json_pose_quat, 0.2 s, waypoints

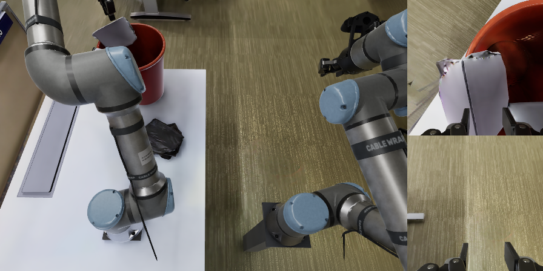R 377 -372 1197, 47 -1 -88, -2 -100 1, 44. L 706 386 1143, 0 0 -100, -81 -59 0, 41. Camera -161 9 1763, 48 0 -88, 2 -100 1
{"right": {"position": [0.377, -0.372, 1.197], "rotation": [0.005, 0.971, -0.009, 0.240], "gripper": 0.044}, "left": {"position": [0.706, 0.386, 1.143], "rotation": [0.000, 0.891, -0.454, -0.003], "gripper": 0.041}}

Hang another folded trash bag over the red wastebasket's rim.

{"right": {"gripper": 0.045}, "left": {"position": [0.698, 0.378, 1.151], "rotation": [0.001, 0.883, -0.470, -0.003]}}
